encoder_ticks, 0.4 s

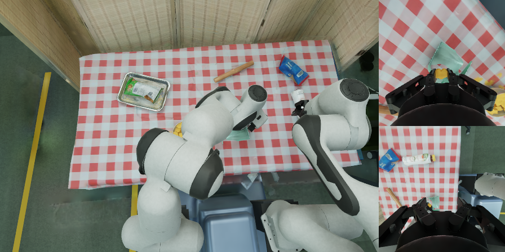R joints 0 -41 -1 -153 0 113 45, 334 -255 305, 1 0 -100, -100 1 -1, 85. L joints -9 25 -29 -124 20 145 42, 438 -99 70, 0 0 -100, -64 77 0, 31. Camera 102 161 1175, 29 -2 -96, -7 -100 0
2046,1584,2039,304,2045,3338,2558,85,1944,2328,1722,632,2280,3692,2531,31

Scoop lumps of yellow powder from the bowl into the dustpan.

2046,1584,2039,304,2045,3338,2558,85,1924,2369,1744,646,2309,3716,2514,31
